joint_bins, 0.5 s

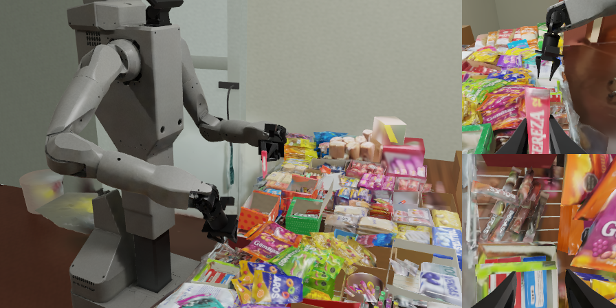R joints -31 -58 50 85 -1 -1 60, 573 -321 151, 12 46 -88, 98 10 19, 43. L joints 10 23 -18 -98 19 12 62, 541 20 313, 15 -98 -12, -99 -15 -1, 18. Torso joints -298. Base. Camera 1215 -1495 933, -45 83 -34, 88 48 0

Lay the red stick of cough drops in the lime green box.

138 144 103 106 22 174 171 91 123 100 120 135 136 105 122 39 128 128 128 128
